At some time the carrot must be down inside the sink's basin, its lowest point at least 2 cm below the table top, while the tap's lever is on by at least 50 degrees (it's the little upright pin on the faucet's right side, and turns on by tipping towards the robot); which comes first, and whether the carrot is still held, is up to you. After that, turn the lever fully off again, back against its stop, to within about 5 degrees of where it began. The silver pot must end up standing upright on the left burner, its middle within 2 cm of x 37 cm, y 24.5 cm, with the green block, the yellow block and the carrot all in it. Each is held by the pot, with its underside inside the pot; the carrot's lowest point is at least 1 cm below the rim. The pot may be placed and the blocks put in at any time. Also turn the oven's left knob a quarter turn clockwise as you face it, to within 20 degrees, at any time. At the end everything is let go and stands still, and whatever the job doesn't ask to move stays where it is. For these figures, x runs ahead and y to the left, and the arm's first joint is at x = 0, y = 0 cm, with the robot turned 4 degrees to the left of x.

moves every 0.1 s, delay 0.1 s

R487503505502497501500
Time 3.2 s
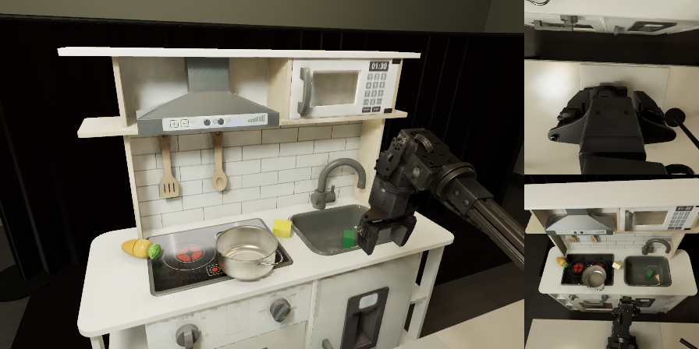C522 R546571351494599515407500464051

R474508509503493502500
R467509510504489503500
R466510510503489502500
R466510509503490502500
R466509509503489502500
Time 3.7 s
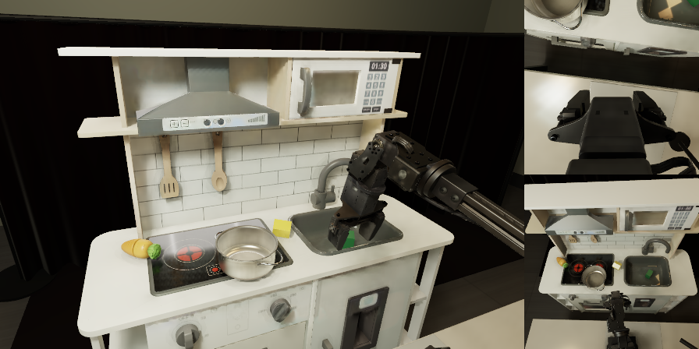C522 R532573357485596524412498453051

R466509509503490502500
R466508509504491503500
R466509509503490502500
R467509509503490502500
R466509510504490502500
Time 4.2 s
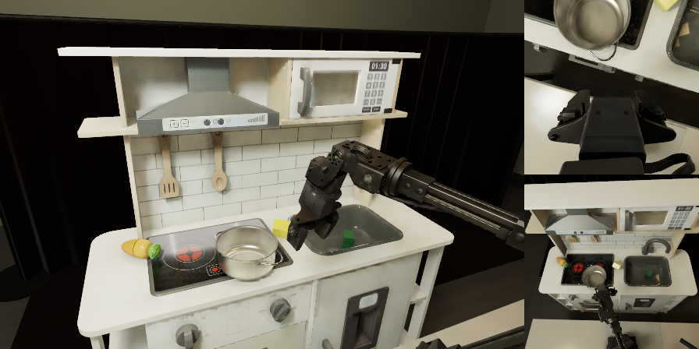C522 R517576363476593527421498439051

R466509509505489502500
R466508509504490502500
R467508509504490502500
R466509509504490502500
R466510508503490503500
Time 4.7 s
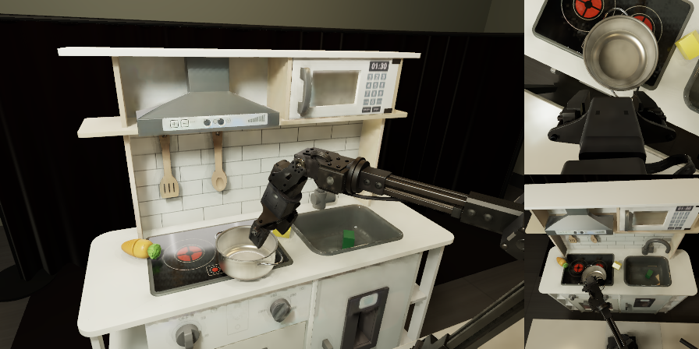C522 R501579369466589531431499428051

R465509508503490503500
R465509507503491503500
R465510507503491503500
R465510507503490503500
R466511507503490503500
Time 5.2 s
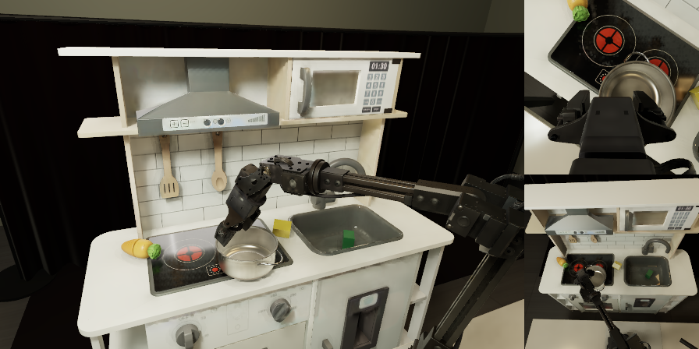C522 R485582375456583534443503418051

R466512507503491503500
R466512507502492502500
R466513507502492502500
R466515507501496501500
R467516507
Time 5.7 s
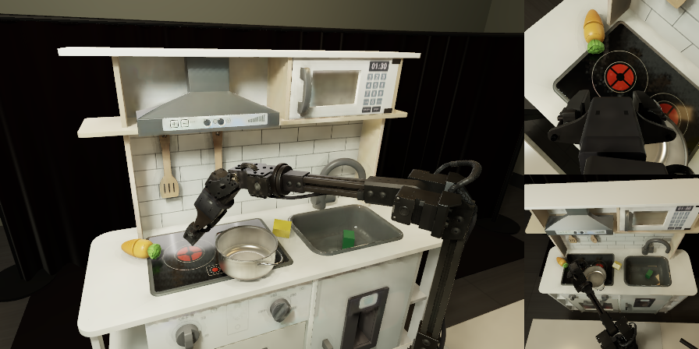C522 R469585381448579533454507412051

R479512503
R482513502
R481511503
R480511503499500499500
R488510500
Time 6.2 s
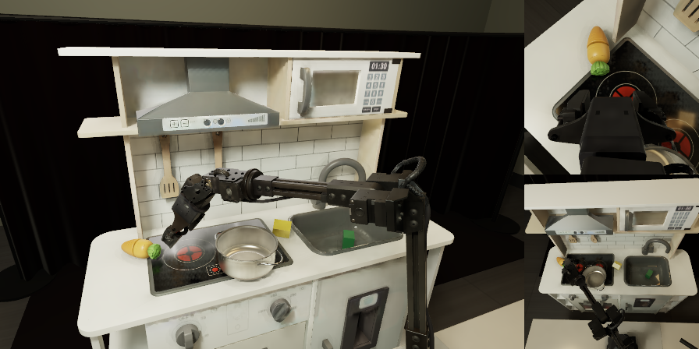C522 R459589384448579533454506412051

R490509500
R490508501
R490508501
R491508499
R492506499
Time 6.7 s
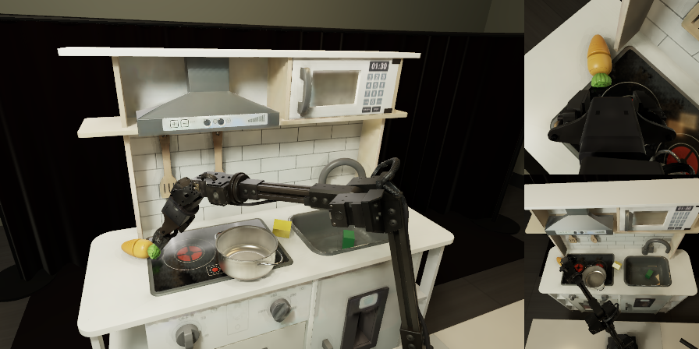C522 R455591386448579533454506412051

R492506499
R491506499
R493506499
R496506498
R498504497
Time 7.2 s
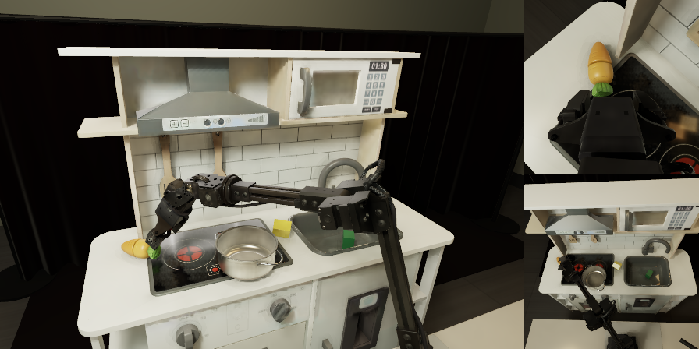C522 R452592387447578533454506412051

R498503496
R498502497
R499501498
R500502499
hold
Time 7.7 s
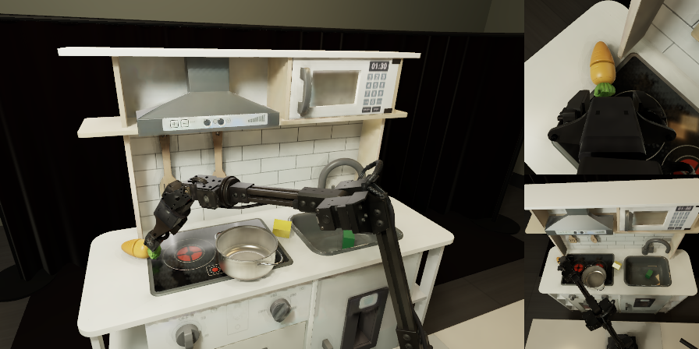C522 R452593386447578533454506411051

hold
R487505502499501499500
R475508503499503499500
R480509502
R485513502
R486510505
R486510506
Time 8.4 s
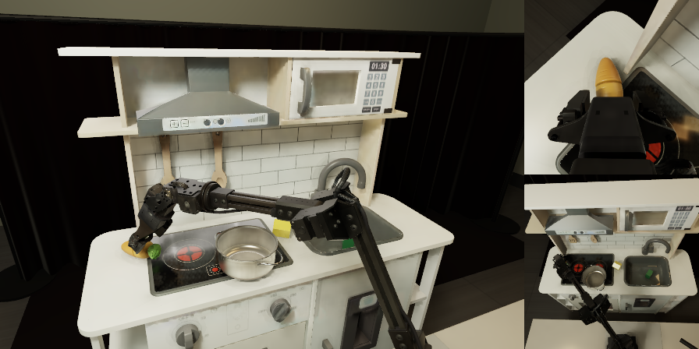C522 R442595388448578534452505413051

R488510504
R494507502
R498507501
R499507501
R499507501
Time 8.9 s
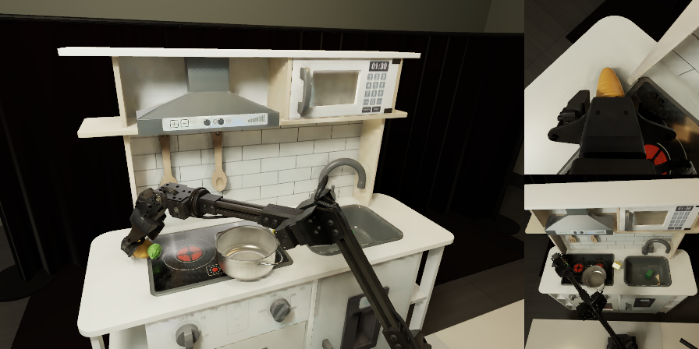C522 R439599389449579533452505413051

R500509501
R500508501
R499508500
R500507501
R501505500500501500460
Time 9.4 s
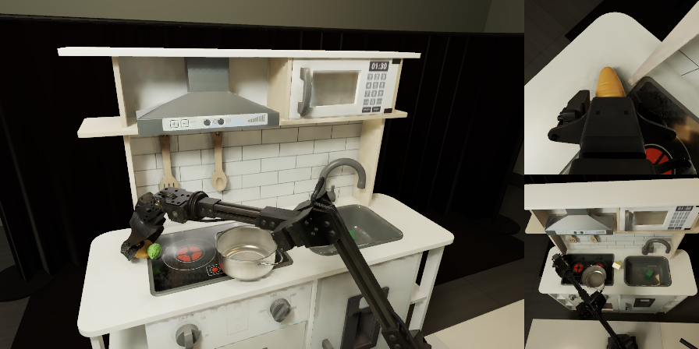C522 R438601390449579533451505413051

R501503500500501500460
R501503499500500499463
R501502500500500499464
R501502500500500499464
R501502499500500500464
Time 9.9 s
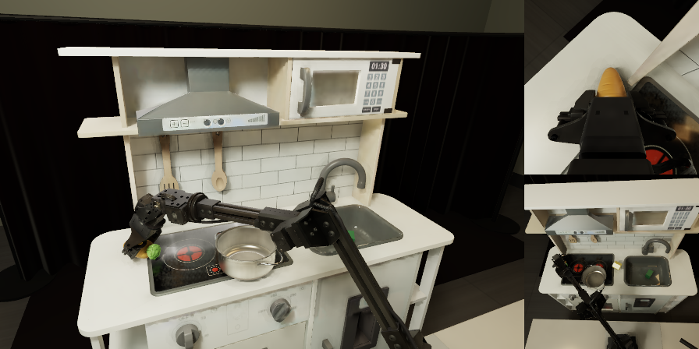C522 R438601390449579534451506413037

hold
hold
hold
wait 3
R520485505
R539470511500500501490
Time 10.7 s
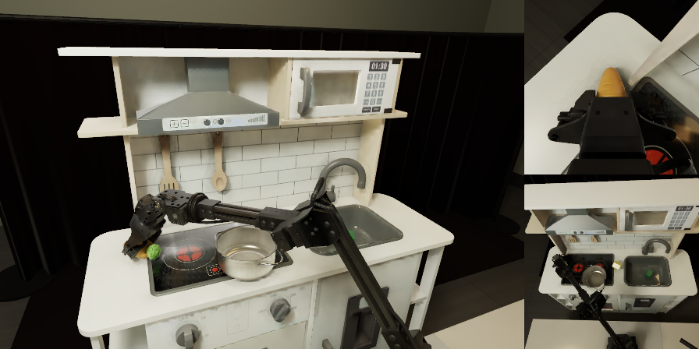C522 R439601389448578534451506413037

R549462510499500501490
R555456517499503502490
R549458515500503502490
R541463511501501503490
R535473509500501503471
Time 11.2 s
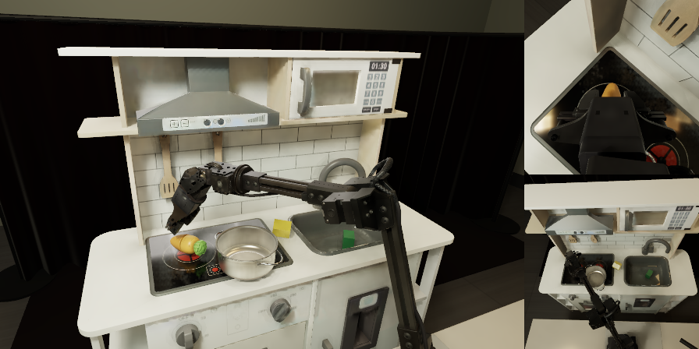C522 R462587394450580533452506413009

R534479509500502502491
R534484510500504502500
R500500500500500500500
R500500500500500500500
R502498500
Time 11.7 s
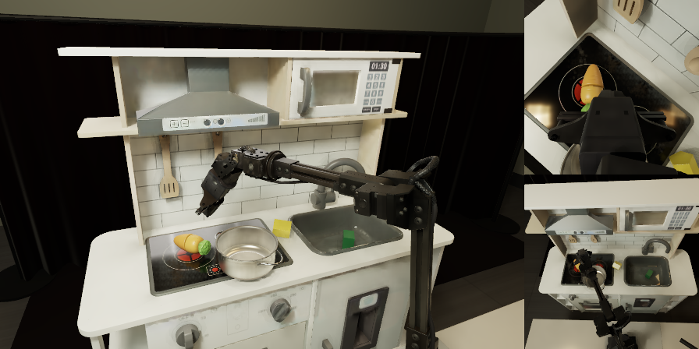C522 R472583396451580534450506414000

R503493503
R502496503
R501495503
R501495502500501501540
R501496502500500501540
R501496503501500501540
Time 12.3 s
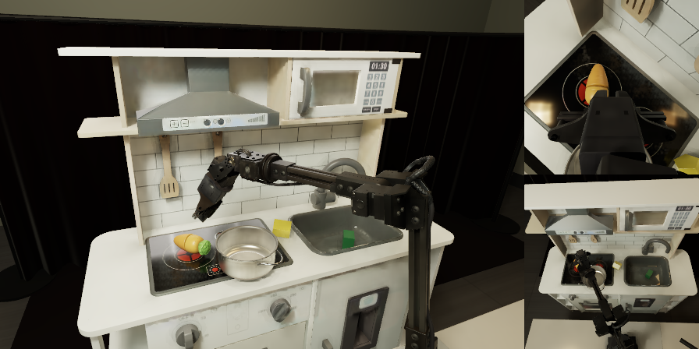C522 R471584395451581533450506413030

R501497501501500501520
R500498500500500501507
R500498500
hold
hold
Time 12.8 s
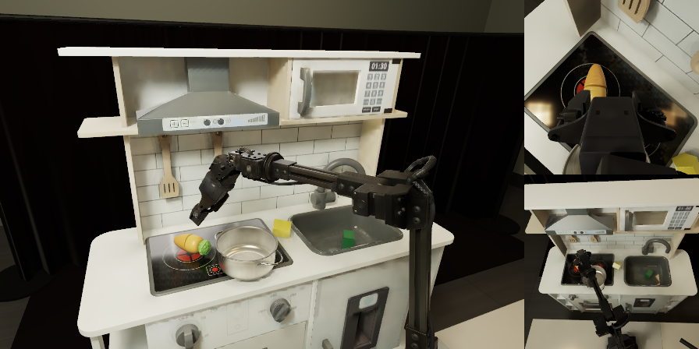C522 R472584396451580534450506414049

R491510497497500499500
R482520495493499499500
R479523495493499500500
R481527496494499499500
R487518497496499499500
R492515497
R494515498
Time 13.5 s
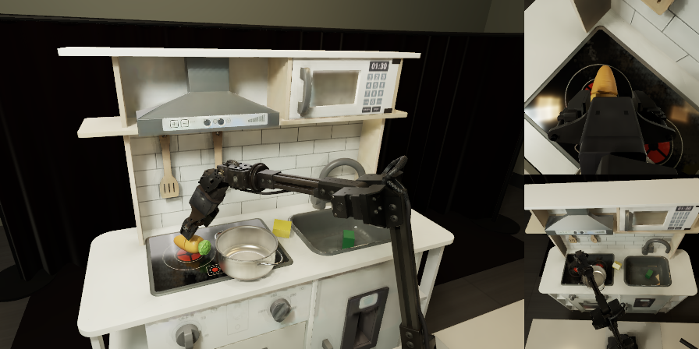C522 R466593395452584526451499413049

R494515497499500499500
R495515496
R496515496
R497514497
R497512497
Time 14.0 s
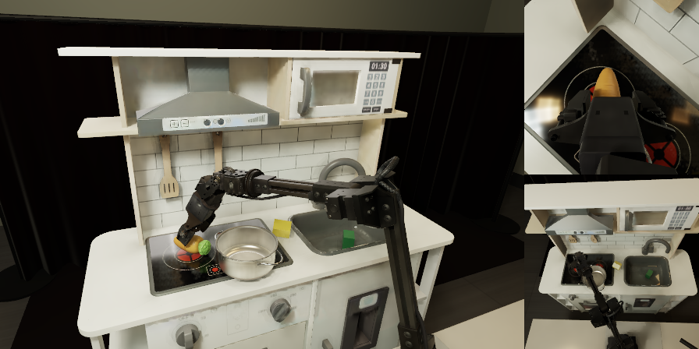C522 R465596395452584526451499413049

R498513497
R498512497
R498510497499500499460
R498507497499499499460
R498505498500499500464
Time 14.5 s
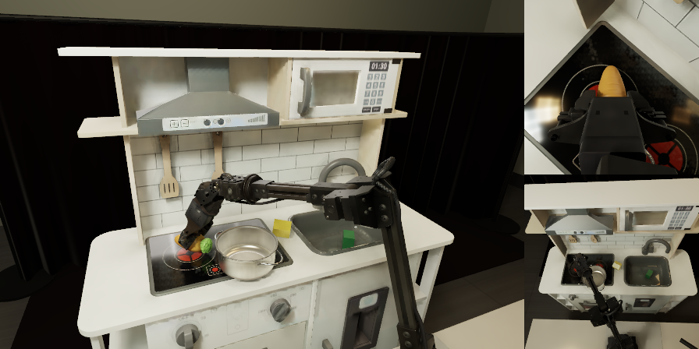C522 R464599395452584526451499413036

R498505497499500500465
R499506497499501499465
R499505498
R499505498
R499503498
R500504498
R500503499
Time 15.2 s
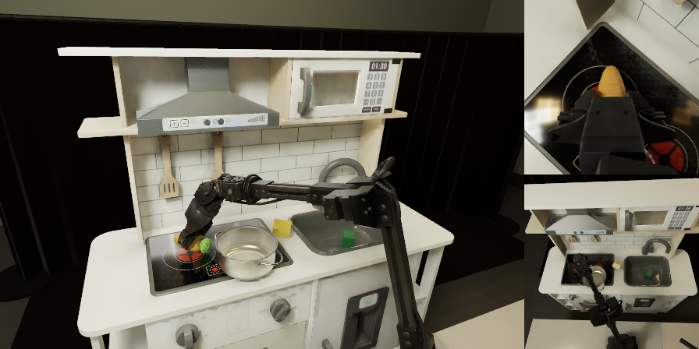C522 R464599395452583526451499413036

R500502499
R500502498
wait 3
R501476500500503500490
R501450501501506501490
R508436506502508501490
R515428515504511504490
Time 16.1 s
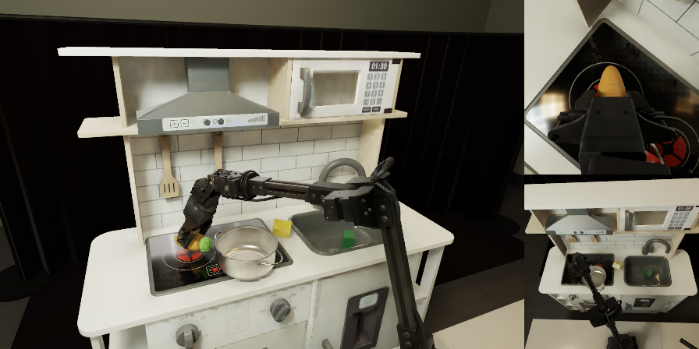C522 R465592393457587526445498416036

R526448517504510505490
R532472517504507504490
R537488518503506503490
R538494517502506502490
R537495517502506503490
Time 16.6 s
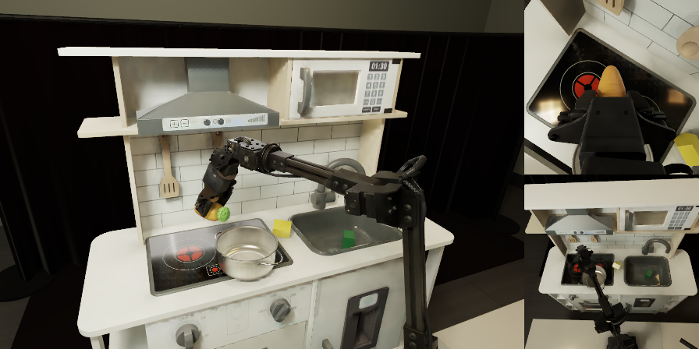C522 R478582398460586532436499423036

R536494516502506503490
R536495516502506503490
R536494517503506503490
R537495516503506503490
R537495516503507503490
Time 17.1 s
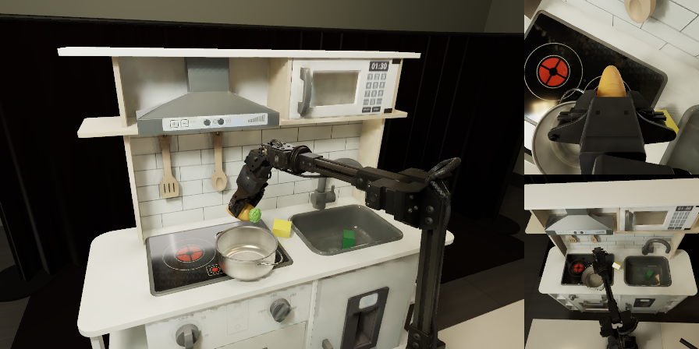C522 R494585404463586534431499428036

R537495516503507503490
R537496516503506503490
R537496516503506502490
R537496516503507502490
R537496516503507503490
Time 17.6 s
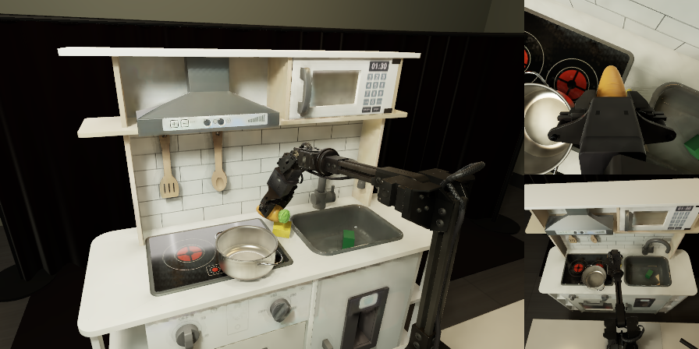C522 R510589409465586537425498434036

R537497516503506502490
R537500516502507502490
R537502516502507502490
R536506515502507501490
R535509514502507501490
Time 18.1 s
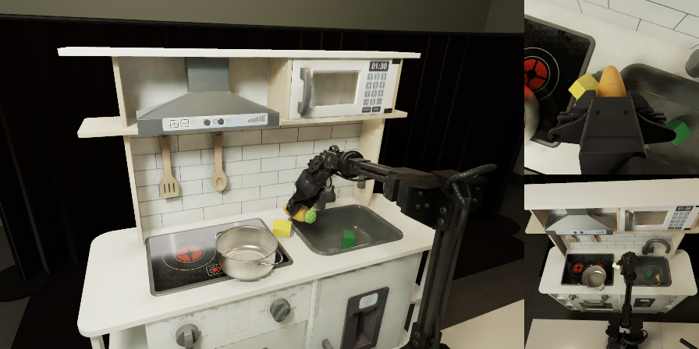C522 R525592415467585541420498440036

R529515512502505501490
R525521511502503501490
R519525508501502501490
R516525506501503501490
R511515505502502501490
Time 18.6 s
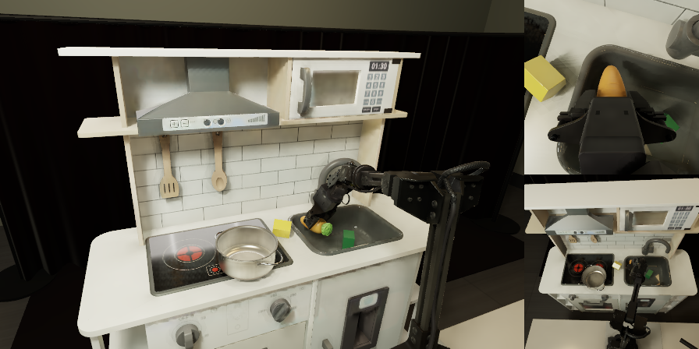C522 R534605418468585542418498442036

R509511504
R508510506503502501490
R508510505
R507507505
R506503505
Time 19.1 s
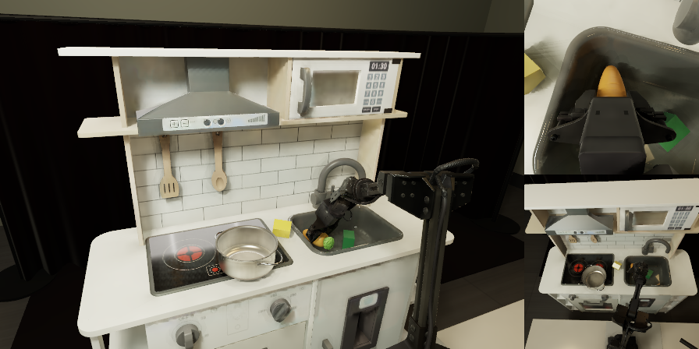C522 R536612418468585542418498442036

R506502505
R506502504
R505501505
R505501505
R506502504
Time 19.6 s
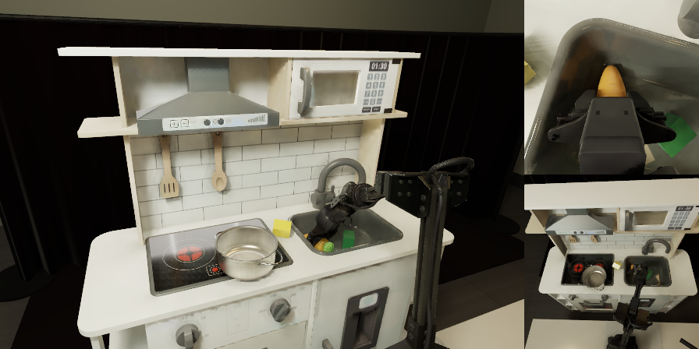C522 R536615418468585542418498442036

R506501504
R505500503501501500515
R505500502500501500515
R506500502500501500513
R506496504
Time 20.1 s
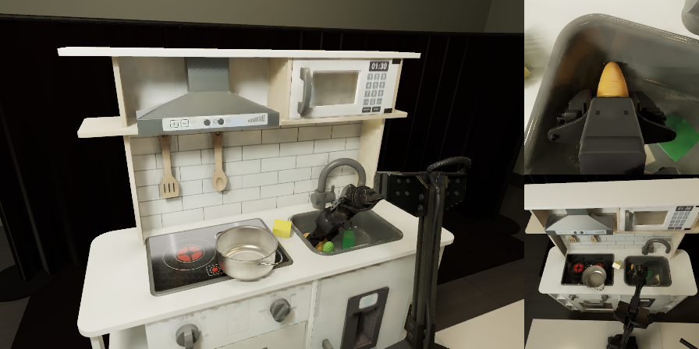C522 R536617418468585542418497442049

R506494504
R503495503
R501496503
R501497502
R501498501
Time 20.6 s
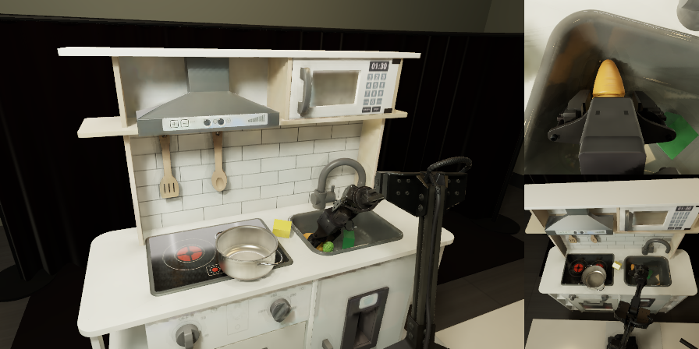C522 R537617419468585542418498443050

hold
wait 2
R500476502508503504500
R500453505515506507500
R506441512519508508500
R511443516519508509500
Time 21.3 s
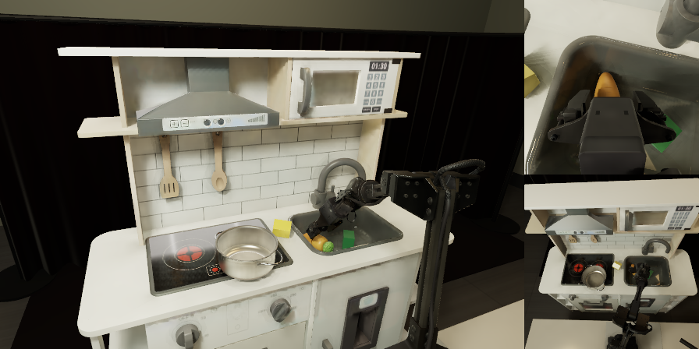C522 R537604421464575556415498448050

R516459521518509508471
R520471525517509508471
R521481526514507507482
R522484526512507507500
R514492517507505504500
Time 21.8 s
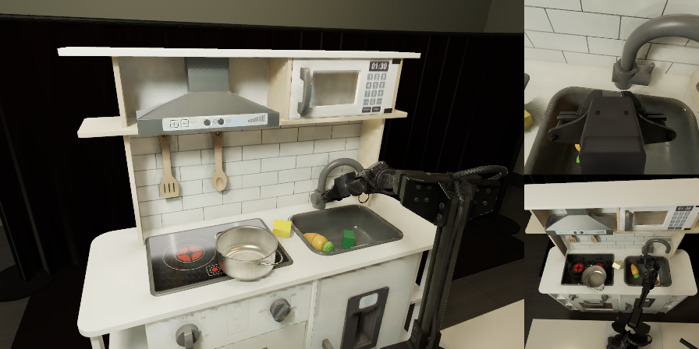C522 R545590431463551578410499457021

R512496515506505503500
R511493516509505504500
R512493516509505505500
R510498511505504503500
R506500511502502501500
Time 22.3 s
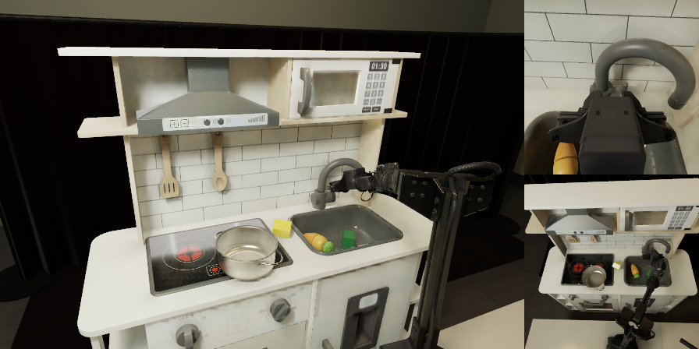C522 R550588437465538585407497463021

R503499511
R503500511501501501500
R503501509
R502501509
R502500509501501501500
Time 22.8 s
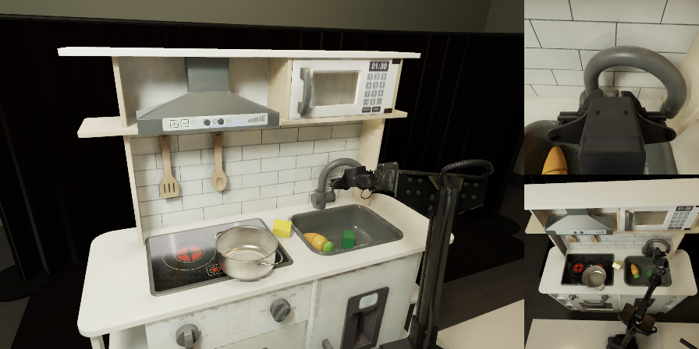C522 R551587441466537586407498464021

R502500508
R501502505
R501501503
R500499502
R501499502
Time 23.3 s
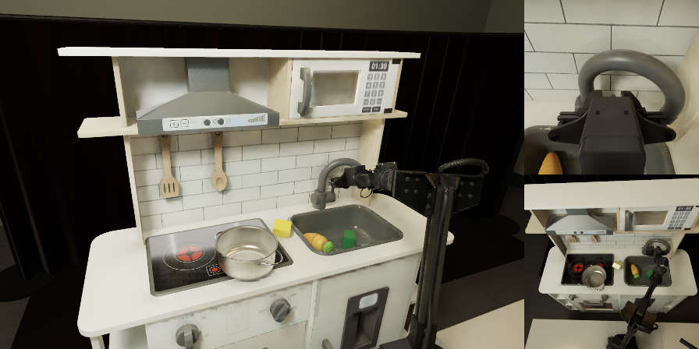C522 R551588443466536587407498464021

hold
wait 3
R494504510
R489510519
R488512517
R488510512
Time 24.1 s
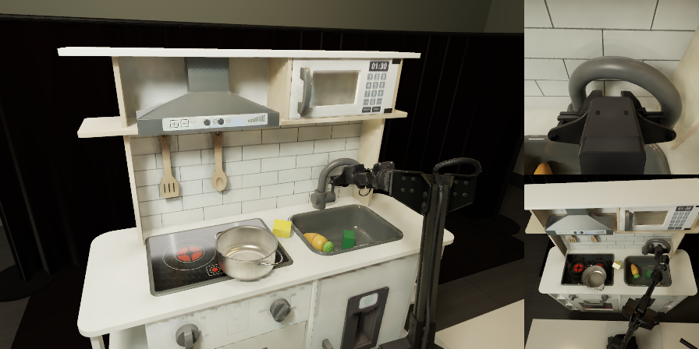C522 R550589448467536587406498465021

R495507507
R497502503
R496500500500499500495
R496500500500499499495
R496500500500499500495
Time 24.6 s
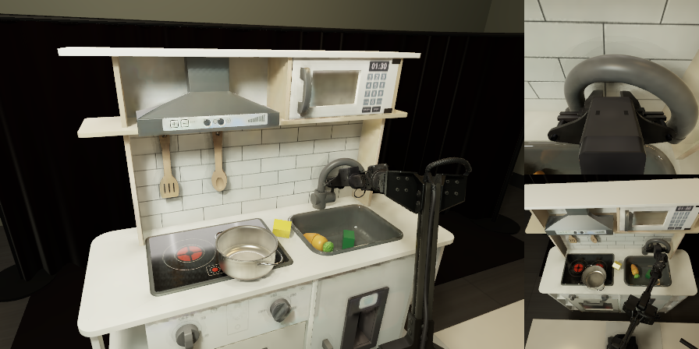C522 R550591450467536587406498466017

R496500500500499500495
R498500500500499500495
R499499500500499500495
R499500500500500500495
R500500500500500500495
